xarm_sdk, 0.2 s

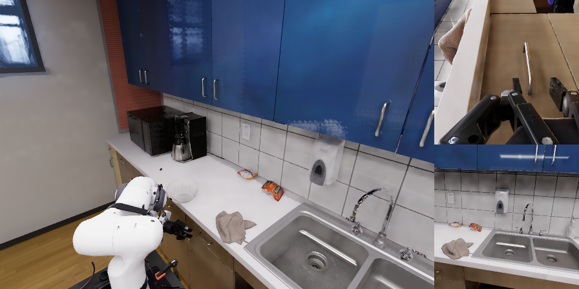R 431 272 71, 45 -89 1, 0 -1 -100, 38. Camera -136 -599 1048, 62 69 -38, 75 -67 0
arm.set_servo_cartesian([430.7, 272.1, 71.2, -89.7, -0.2, -153.3])
arm.set_gripper_position(373)

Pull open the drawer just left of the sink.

arm.set_servo_cartesian([448.0, 250.5, 70.6, -90.2, -0.1, -153.2])
arm.set_gripper_position(310)
